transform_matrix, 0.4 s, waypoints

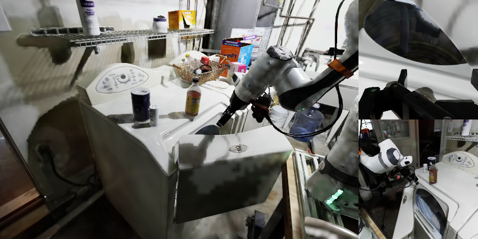R 439 -28 50, 37 -25 -89, 15 97 -21, 83. Camera 349 637 435, 34 -78 -53, -90 -43 5
matrix: -0.916 0.147 0.373 0.439 0.051 0.966 -0.254 -0.028 -0.398 -0.214 -0.892 0.050; gripper: 0.083

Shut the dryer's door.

matrix: -0.798 0.592 0.114 0.360 0.584 0.806 -0.095 0.048 -0.148 -0.009 -0.989 0.010
